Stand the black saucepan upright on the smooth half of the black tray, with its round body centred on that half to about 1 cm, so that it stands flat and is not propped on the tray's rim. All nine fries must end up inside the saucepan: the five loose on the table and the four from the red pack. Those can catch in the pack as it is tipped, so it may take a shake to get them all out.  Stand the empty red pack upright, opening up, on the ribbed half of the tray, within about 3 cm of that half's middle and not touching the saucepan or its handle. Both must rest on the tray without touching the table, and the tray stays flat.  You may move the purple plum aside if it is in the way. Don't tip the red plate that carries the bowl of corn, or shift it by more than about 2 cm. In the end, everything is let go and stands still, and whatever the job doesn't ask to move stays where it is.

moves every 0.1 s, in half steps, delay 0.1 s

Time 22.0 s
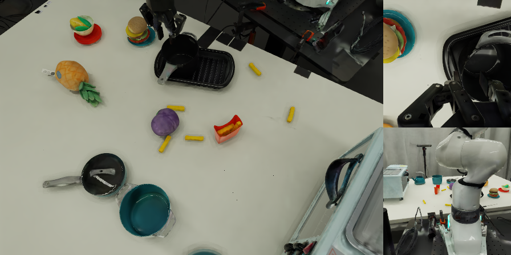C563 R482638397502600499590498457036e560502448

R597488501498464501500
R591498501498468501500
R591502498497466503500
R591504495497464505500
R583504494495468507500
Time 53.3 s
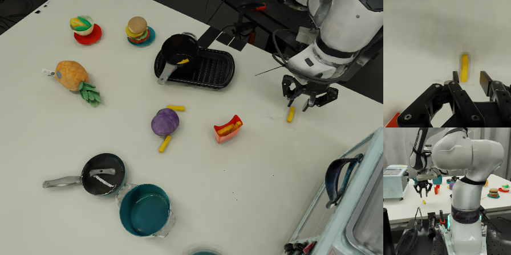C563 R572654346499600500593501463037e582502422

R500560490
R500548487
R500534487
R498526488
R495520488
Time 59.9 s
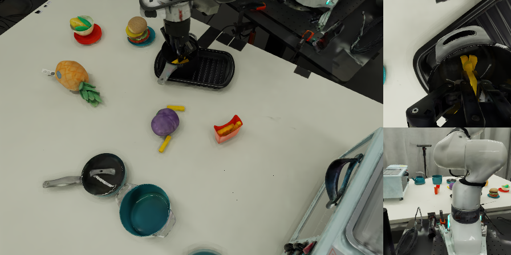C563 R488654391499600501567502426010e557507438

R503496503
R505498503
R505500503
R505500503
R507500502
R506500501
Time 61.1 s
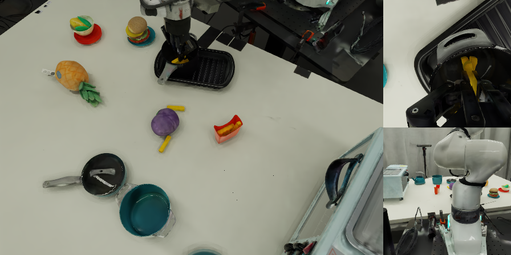C563 R489654392499600501567501426010e558507439

R499496498499500498511
R500494500
R500456500500502500500
R500418500498504501500
R502398477497514505500
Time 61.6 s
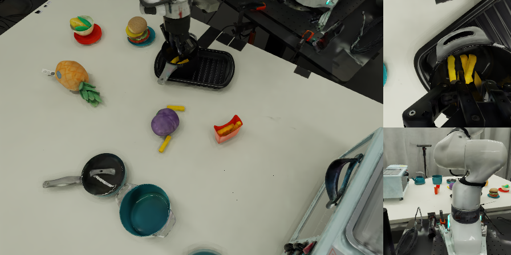C563 R488651391499600500567501426021e559506439

R507392455495522509500
R515426433496528511508
R520464417496532511508
R519494419499530508505
R508518418498528510500
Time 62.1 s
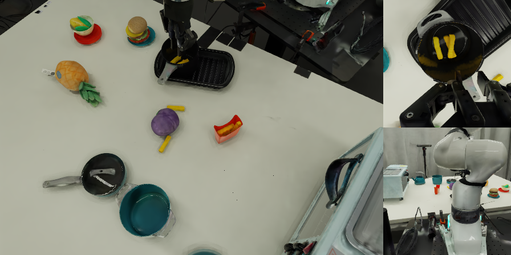C563 R490636380493600496557501418029e567500440

R494528417497530513500
R483534423496528514500
R480548418497528515506
R478556420497526515506
R478558422497526515505
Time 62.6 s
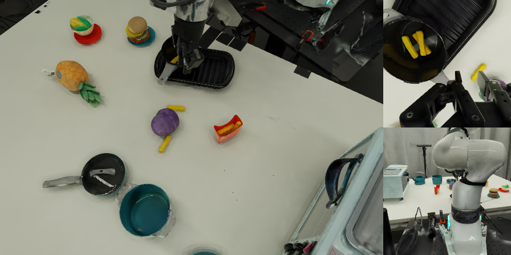C563 R493638366487599494543500410032e568502434

R477548441499518511500
R475544451499516511500
R474540459499514511500
R474538462499514511500
R478538464498512510500
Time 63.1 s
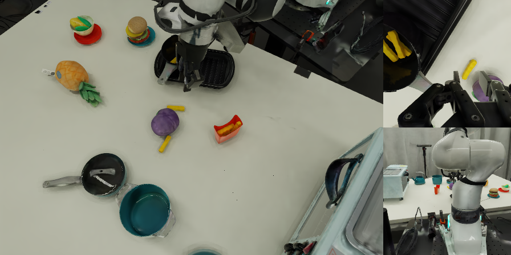C563 R493645357482598494533500406035e566507426

R481534467499512508500
R480532470499510508500
R480530472500508510500
R480528472500508510500
R481528474499508508500
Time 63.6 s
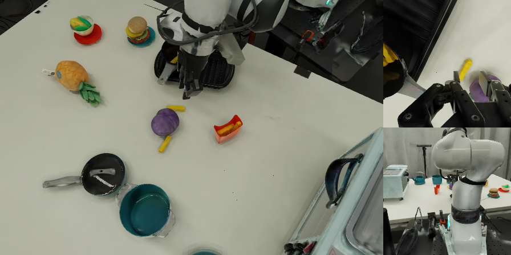C563 R492648354480598494528500404035e566510422

R483524476501506507500
R482520481501504507500
R482518484501504507500
R483516486501502507500
R484514487501502507500
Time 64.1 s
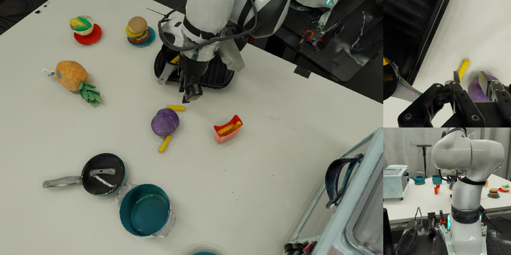C563 R492650352479598494526500403035e566512420

R484514487501502507500
R485514489
R491510492
R493506495
hold
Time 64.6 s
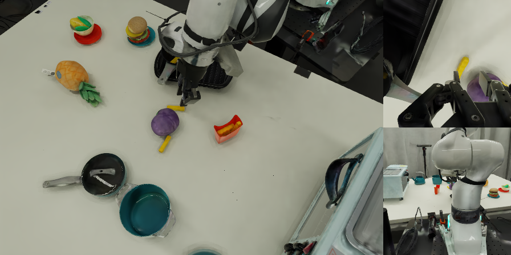C563 R490652351476597495525501403035e566513418

hold
R501496502
R503496503
R504496502
R504496502
R504496502
R504496502
R504496502
R504496502
R504496502
R504498502
R504498505
R504500505
R504500505
R503500503
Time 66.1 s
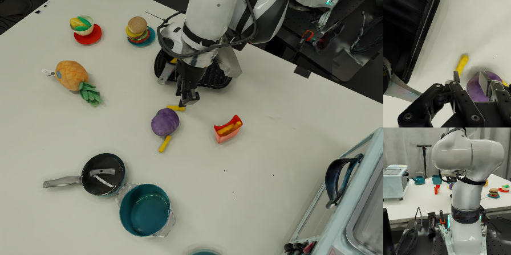C563 R490652350476597494525501403035e566514418

hold
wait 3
R497526503502502499500
R494550502
R491562502500504500500
R487566497500506500500
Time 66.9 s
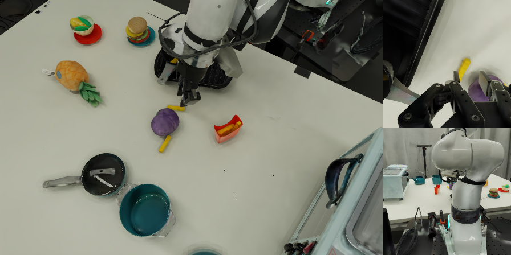C563 R491654352476597495525501403035e565514417

R485556494
R482544491
R483530488
R484524490
R484518490
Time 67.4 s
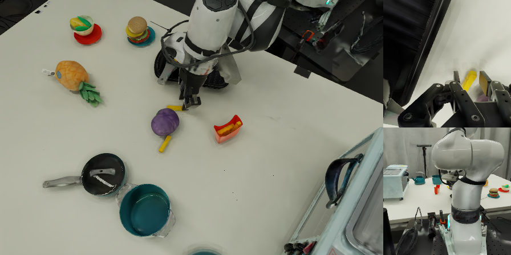C563 R492661353477597496523502403035e563518415

R483516488
R484514487
R484514487
R484514487497502503465
R484514487497502503465
R487512490498500501468
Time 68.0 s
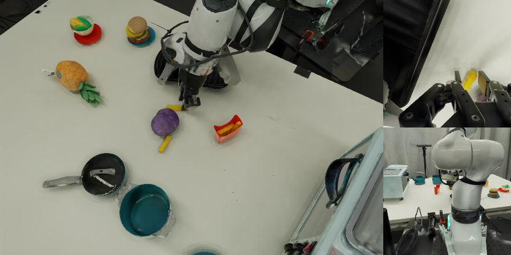C563 R491661353477597496523501403026e563518415

R489510493498500501478
R497474505503496497488
R501440514503490495500
R503402529507480489500
R507370546509472482500
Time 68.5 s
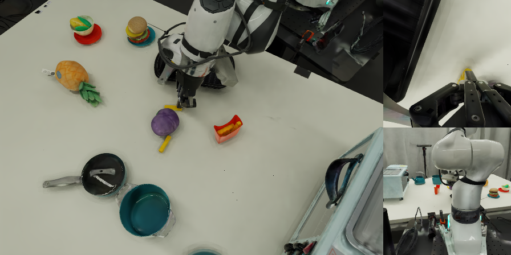C563 R489660351476597495525501403000e563518416

R512356568509468480500
R518356589509466480500
R527384602509468480500
R535410609508468481500
R540434599506472482500
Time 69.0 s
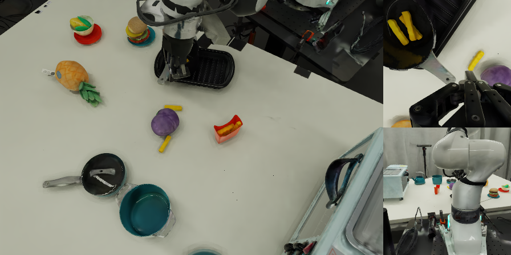C563 R485638364486599497541503409000e564506430

R540454602506472482500
R538464603507472484500
R536470597507472484500
R535488596506474485500
R535504593503474485500
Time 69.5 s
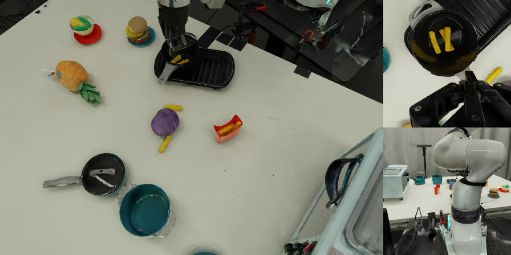C563 R486635381494600500554503416000e566501438

R534510576503480487500
R532524551502484490500
R530530527499490493500
R526536510499492496500
R519536505497492497500
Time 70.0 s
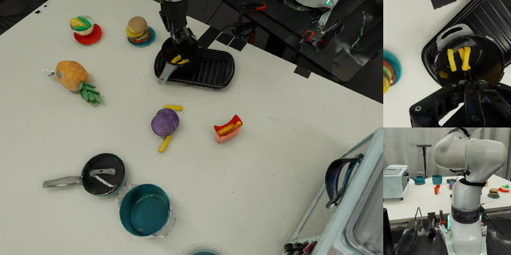C563 R488641391499600502559502419000e564501440

R514524501496492498500
R514518501497492500500
R513512503497494500500
R513510503497494500500
R514510504497494500500
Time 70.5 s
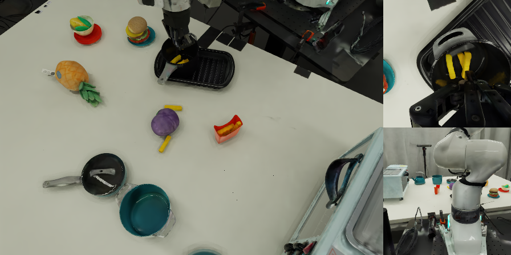C563 R489647391500600502559502419000e562504439

R514510504497494500500
R512510505497494500500
R512508505497494500500
R512502505498494501500
R511496507498494501500
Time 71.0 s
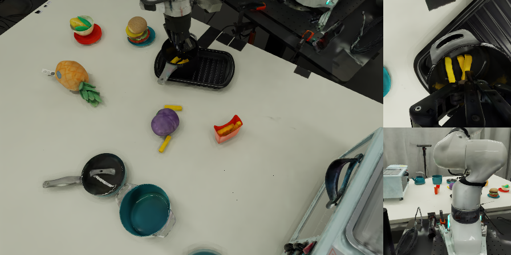C563 R490651391500600501559501419000e560505438

R509492505498494501500
R509490505498494501500
R509488505498494501500
R511488507498494501500
R511488507
